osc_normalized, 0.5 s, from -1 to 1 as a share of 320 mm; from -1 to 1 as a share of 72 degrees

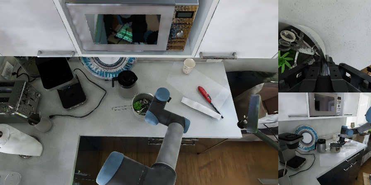R 607 -102 104, 4 7 -100, -59 -80 -8, 6. Camera 176 0 1220, 46 0 -89, 1 -100 0

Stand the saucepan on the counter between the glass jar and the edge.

[-0.013, 0.024, 0.009, 0.000, 0.000, 0.010, 1.00]
